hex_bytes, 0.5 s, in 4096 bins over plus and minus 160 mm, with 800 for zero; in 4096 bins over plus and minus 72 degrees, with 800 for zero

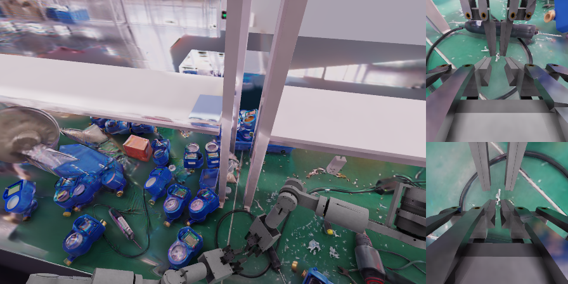R 156 911 277, -23 97 -12, -47 0 88, 8. L 117 909 255, 67 65 37, 48 0 -88, 24. Base. Camera 954, 0 71 71, 100 -1 0

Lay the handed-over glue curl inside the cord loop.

8088067F97FF8017FBEF681B7F589E8028027FEA9B800800800
